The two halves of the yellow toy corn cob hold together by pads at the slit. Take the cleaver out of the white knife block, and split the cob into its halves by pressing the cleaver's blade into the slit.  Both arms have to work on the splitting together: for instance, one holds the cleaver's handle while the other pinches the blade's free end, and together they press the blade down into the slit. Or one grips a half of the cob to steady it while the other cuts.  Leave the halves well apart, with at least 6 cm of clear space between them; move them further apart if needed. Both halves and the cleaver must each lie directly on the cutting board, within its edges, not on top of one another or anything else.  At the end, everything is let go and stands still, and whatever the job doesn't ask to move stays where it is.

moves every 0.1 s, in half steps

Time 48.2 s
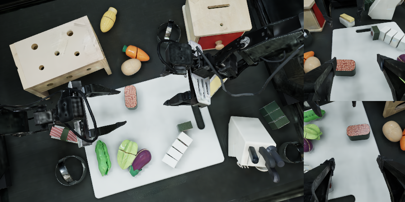C578 R507656287429569484492515599070 L483656276591537521522503402070

R506492493494508498500 L501490504500498500500
R514484489490514499500 L501484511499496502500
R529460473478530497494 L506452527499490504500
R541438460465540498494 L512422543499484504500
R550432450458546494492 L510414572495474509495
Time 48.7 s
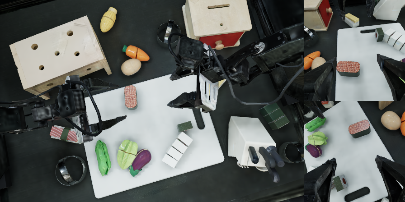C578 R512650283428569489515530594064 L483650280587542526527504404070

R552430453454548492494 L505422593490466514495
R550432452452548487492 L498444610483462522494
R544426453450546487495 L493464619480460525500
R544428451451544483493 L489480620476460530500
R545430449449544481494 L487492619474460532500
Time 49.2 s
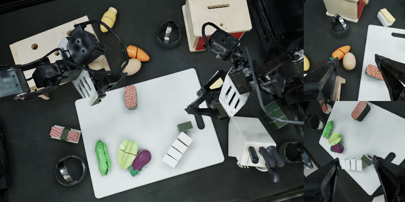C578 R524637274435575490557557559052 L481644306562567541556499417063

R550438444453542475491 L487502613467460532500
R552444445454540472494 L487502613468460530500
R555452443458538465491 L484504614466460529494
R557456442462538459494 L484504614467460528494
R560468441468538455491 L480508613465460527495
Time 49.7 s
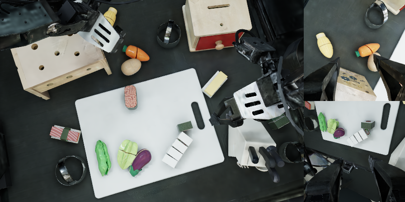C578 R536630264452587485584550520040 L477649327533588535577496436057

R562480439473536450494 L477510610465462527500
R560490439481534446491 L470524600463464526500
R560494441486534443493 L464534585461466526500
R559496445492534443491 L461542559461470524500
R558496446496532444494 L461542538464476523500
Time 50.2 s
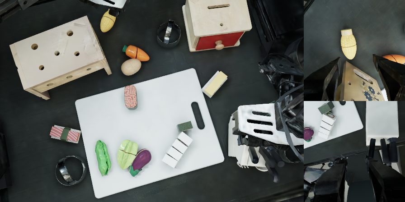C578 R549630253488598483599510486027 L469661344505599510591500459056

R544496457499522456495 L472528523474484517500
R533494466499514468500 L480512517483488509500
R517492480498506485500 L492492512493492502500
R506490487 L499482510
R500490492 L501476511
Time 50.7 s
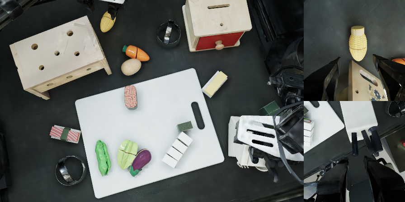C578 R555631248504599483597492477024 L465667345497600497593502465056

R500492492 L503474511505498497500
R500492494 L503476511
R498492493 L503476509505498497500
R500494494 L502480507
R501496496 L501484504
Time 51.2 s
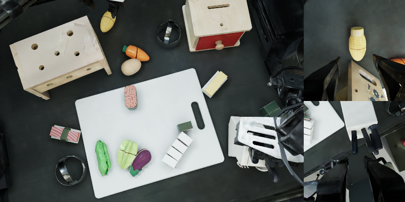C578 R555630248504598483597492477024 L466666346497600498594502465056

L500486506
L499488504
L499488504
L499490502
L500494500
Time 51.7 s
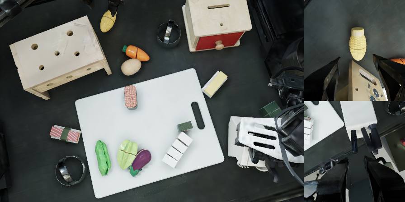C578 R555630247504598483597492478024 L466664346497600499594502466056

L502494501
hold
hold
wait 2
R501512496 L506514500500502500500
R505528491500498500500 L508528502
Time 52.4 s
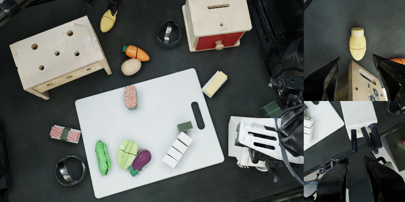C578 R555630247503598482597493478024 L466664347498600500594502466056

R504544493 L510546503500504500500
R507552498 L508560500
R504550501 L506566495
R507544504 L500564492495504503500
R505536504 L499558489495504503500
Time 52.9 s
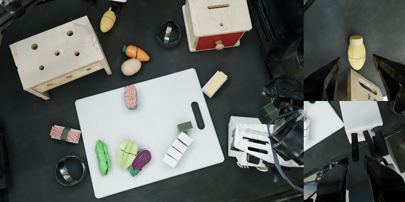C578 R555638245503598482597493478024 L468669348500600502594501465056

R507526504 L499548489494502505500
R507524504 L499544489494502505500
R507526506 L497546489494502505500
R505528506 L499546489494502505500
R505528506 L498550487494502505500
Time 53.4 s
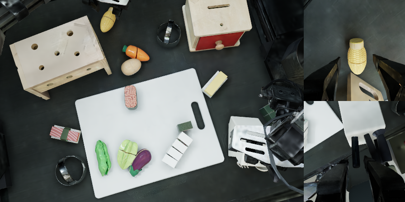C578 R555641245503598482597493477024 L468673349500600502594501465056

R504526507 L498550487494502505500
R507522506 L498544487494502505500
R507514506 L498538487494502505500
R507512506 L498534487494502505500
R507510506 L498534487494502505500
R507510506 L498532487494502505500
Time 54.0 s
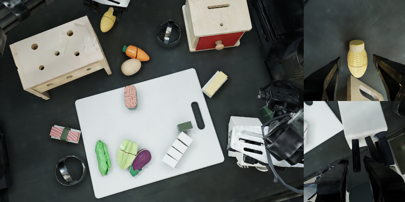C578 R555643245503598482597493477024 L468676348499600501594501465056

R506510508 L498532487494502505500
R503508505 L497524491
R501504502 L500514494
L502506494
hold
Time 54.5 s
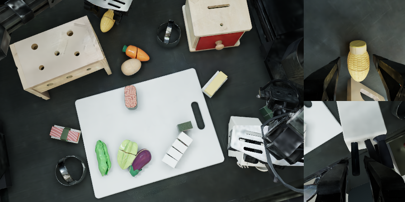C578 R556644246504598483597493478024 L467678347498600499594502465056

hold
hold
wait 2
R499500502500498500495 L499498502501500498495
R500500500500498500495 L500500500500500500495
R500500500500500500491 L499498502500502500491
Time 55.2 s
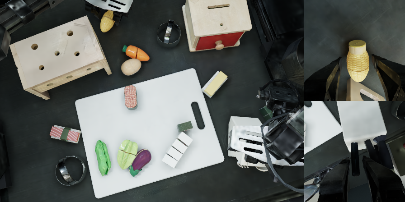C578 R556644246504598483598493479018 L467679347498600499593502464050

R500502500500500500491 L501496502501500498491
R498500499500500500492 L501496502501500498491
R500500500500500500494 L501496502500500500491
R499500502500500500495 L501496502501500498491
R499502502500500500495 L502498501500500500491
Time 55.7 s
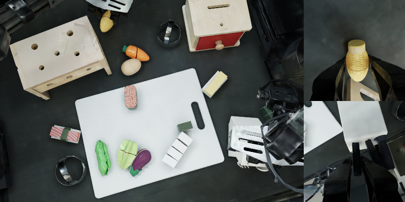C578 R556644246504598483598493479012 L467679347498600499593502464036

R500500500500500500506 L501498502500500500491
L499498502500500500495
L499500502500500500495
L500502500500500500495
L500500500500500500506
